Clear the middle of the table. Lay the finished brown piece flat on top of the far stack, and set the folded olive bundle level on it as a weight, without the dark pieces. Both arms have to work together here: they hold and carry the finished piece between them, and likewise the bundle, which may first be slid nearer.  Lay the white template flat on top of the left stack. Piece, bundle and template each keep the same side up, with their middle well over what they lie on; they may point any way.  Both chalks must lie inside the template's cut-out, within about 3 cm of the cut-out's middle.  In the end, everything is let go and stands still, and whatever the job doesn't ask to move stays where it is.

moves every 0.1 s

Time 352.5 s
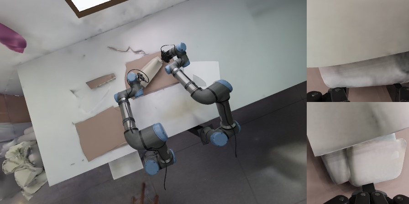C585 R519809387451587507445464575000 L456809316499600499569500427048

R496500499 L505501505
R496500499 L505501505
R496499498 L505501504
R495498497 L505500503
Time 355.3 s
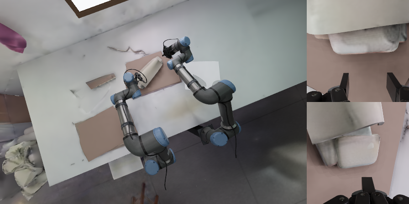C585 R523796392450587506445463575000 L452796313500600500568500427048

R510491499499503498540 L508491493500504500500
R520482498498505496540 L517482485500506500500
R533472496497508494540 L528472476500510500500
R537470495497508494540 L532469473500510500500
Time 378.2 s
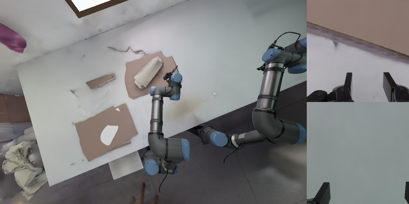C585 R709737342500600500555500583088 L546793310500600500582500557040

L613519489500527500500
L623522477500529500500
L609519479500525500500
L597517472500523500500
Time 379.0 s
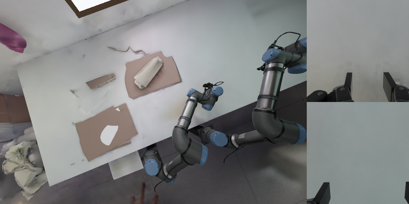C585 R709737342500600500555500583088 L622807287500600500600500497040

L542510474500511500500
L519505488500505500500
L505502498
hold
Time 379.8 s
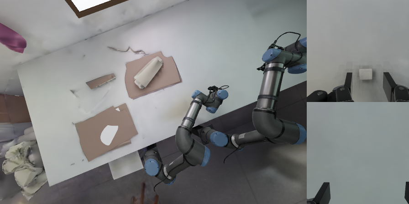C585 R709737342500600500555500583088 L629809283500600500600500490034

L499502501500499500488
L499503501
L499503501
L499503501
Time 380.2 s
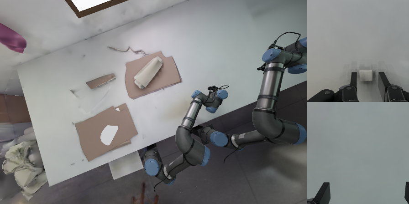C585 R709737342500600500555500583088 L629810283500600500600500491028

L499503501
L499503501
L499504500
L499504500
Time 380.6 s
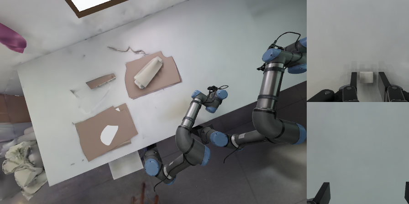C585 R709737342500600500555500583088 L629811283500600500600500491028

L499504500
L499503501
L499503501
L499503501
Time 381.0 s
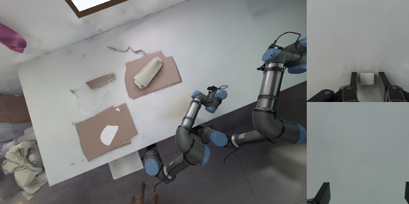C585 R709737342500600500555500583088 L629812283500600500600500491028

L499502500
hold
hold
L499500501
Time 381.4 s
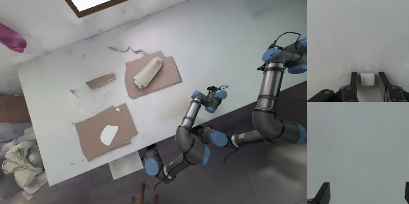C585 R709737342500600500555500583088 L629812283500600500600500491028

hold
hold
L500501500
L500500500
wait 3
L500500500500500500472
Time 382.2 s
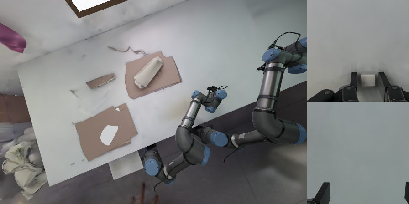C585 R709737342500600500555500583088 L629812283500600500600500491028

L500500500500500500472
L500500500500500500473
L500500500500500500484
L500500500500500500484
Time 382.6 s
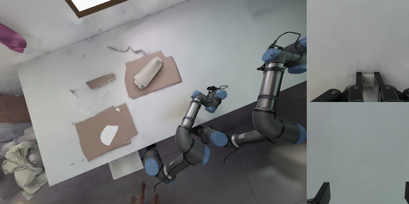C585 R709737342500600500555500583088 L629812283500600500600500491016

L500500500500500500484
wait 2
L498491499
L495483499
L482473496
L470470494
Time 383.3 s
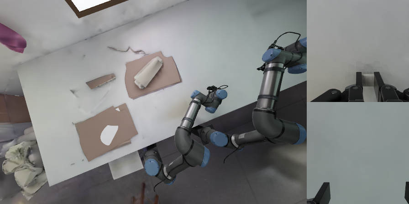C585 R709737342500600500555500583088 L625806282500600499600500491016

L458467490
L455465490
L451464489
L451463490
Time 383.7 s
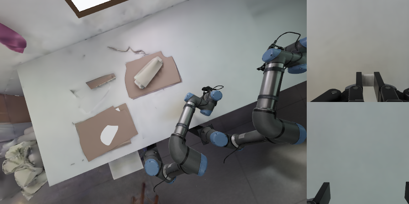C585 R709737342500600500555500583088 L608794278500600499600500491016

L451464490
L452464489
L457468490
L462471491
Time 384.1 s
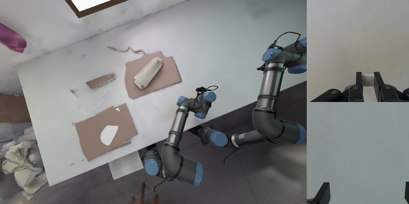C585 R709737342500600500555500583088 L591782275500600499600500491016

L478483495
L491492498
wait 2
L496500503
L483502510500497500490
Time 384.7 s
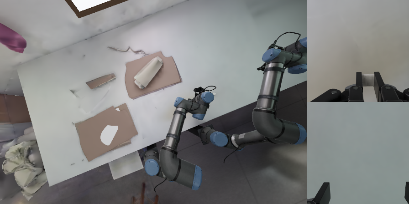C585 R709737342500600500555500583088 L586779274500600499600500491016

L463505520500493500490
L442508529500488500490
L423510535500485500490
L404512537500482500490
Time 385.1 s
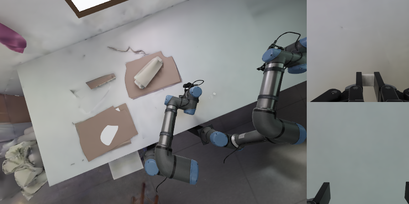C585 R709737342500600500555500583088 L564782285500600499600500506016

L387514535501480500490
L373515529501478500490
L361516521501476500490
L351517510500474500490
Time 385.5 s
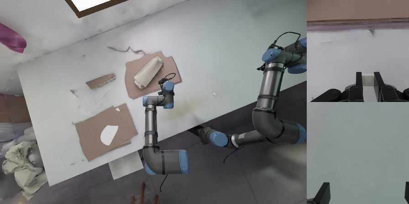C585 R709737342500600500555500583088 L517788295500600500594500534016

L346517496500472500490
L345517481500472500490
L401511483500482500490
L405511474500482500490
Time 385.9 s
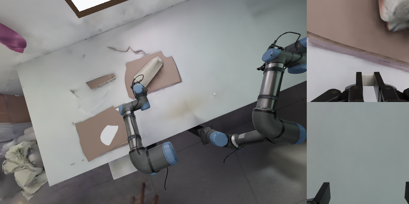C585 R709737342500600500555500583088 L470794291500600499580500560016

L394513462500479500490
L406511465500482500490
L415510459501483500490
L411511447501481501490
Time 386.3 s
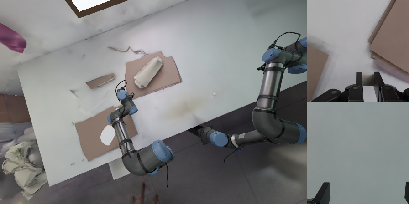C585 R709737342500600500555500583088 L436798277500600500563500577016

L384515423500473501490
L401514421500476500490
L415512421500478500490
L431511425501481500490
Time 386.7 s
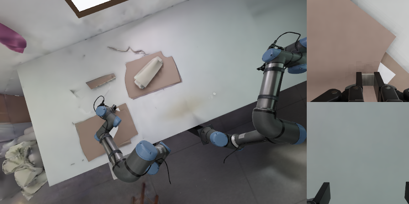C585 R709737342500600500555500583088 L400803249500600500537500593016

L445509433500483500490
L458508444500486500490
L470505458500490500490
L483503474500494501490
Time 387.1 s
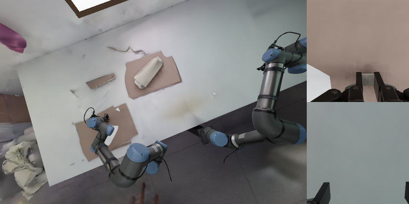C585 R709737342500600500555500583088 L385806230500600500521500598016

L493501488
L498500497
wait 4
L500500500
L500501500
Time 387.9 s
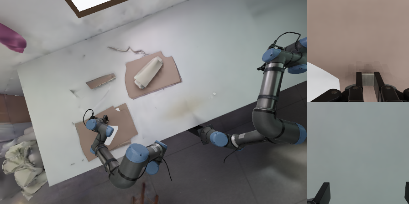C585 R709737342500600500555500583088 L384806228500600500520500598017

L500502500
L500503500
L501504500
L501505500
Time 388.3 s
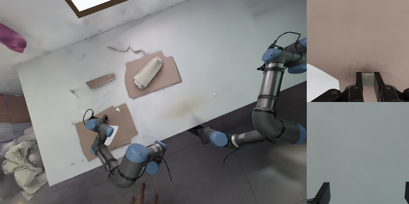C585 R709737342500600500555500583088 L384807228499600500520500598017

L501505499
L501504500
L501504499
L501504500
